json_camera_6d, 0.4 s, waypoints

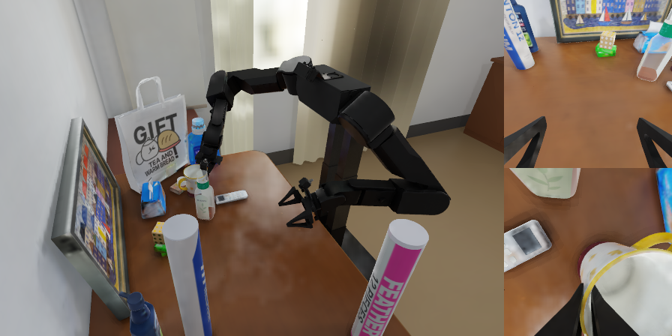R -190 35 1258, -21 90 38, -97 -23 0, 7. L 110 146 986, -92 39 5, -19 -57 80, 93. Base. Camera 826, 0 -83 -56
{"right": {"position": [-0.190, 0.035, 1.258], "rotation": [-0.091, 0.371, -0.924, -0.973, -0.231, 0.003], "gripper": 0.007}, "left": {"position": [0.110, 0.146, 0.986], "rotation": [-0.339, -0.725, -0.599, -0.192, -0.570, 0.799], "gripper": 0.093}, "base": [0.000, 0.000, 0.000]}

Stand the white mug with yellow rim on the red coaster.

{"right": {"position": [-0.191, 0.040, 1.262], "rotation": [-0.096, 0.373, -0.923, -0.972, -0.234, 0.006], "gripper": 0.000}, "left": {"position": [0.110, 0.146, 0.986], "rotation": [-0.340, -0.725, -0.599, -0.191, -0.570, 0.799], "gripper": 0.095}, "base": [0.000, 0.000, 0.001]}
